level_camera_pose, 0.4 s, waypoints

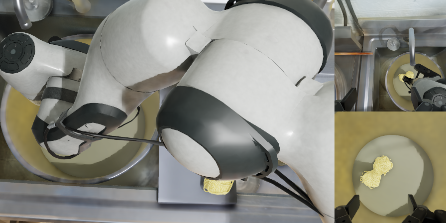R -219 988 421, 6 99 16, 83 4 -56, 82. L -359 565 399, 1 89 46, 100 2 -6, 89. Camera 950, 0 92 38, 100 0 0
R445747355506599516583504444082 L410641350501589546600502494089

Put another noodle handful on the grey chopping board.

R434768364509598518576505435083 L410641350501589546600502494090
